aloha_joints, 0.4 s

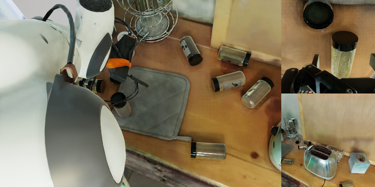R joints 38 -5 -1 -150 31 140 -94, 304 303 41, -19 28 -94, -95 -31 10, 87. Camera 65 -136 810, 31 32 -89, 47 -87 -15
[0.669, -0.095, -0.010, -2.615, 0.549, 2.445, -1.633, 1.00]

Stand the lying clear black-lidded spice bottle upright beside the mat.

[0.680, -0.047, -0.007, -2.620, 0.588, 2.493, -1.670, 1.00]
